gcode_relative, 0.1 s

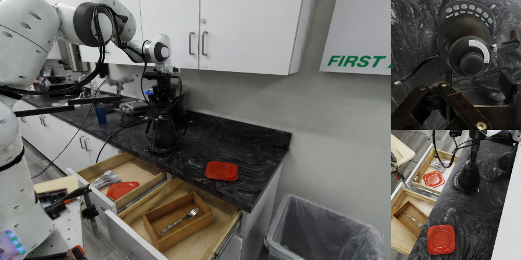R 600 398 471, 0 0 -100, -50 87 0, 62. Camera 188 -568 729, 50 78 -37, 85 -53 2

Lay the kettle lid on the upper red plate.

G91 G1 X0.0 Y0.0 Z0.0 A0.0 B0.0 C0.0 S62.1
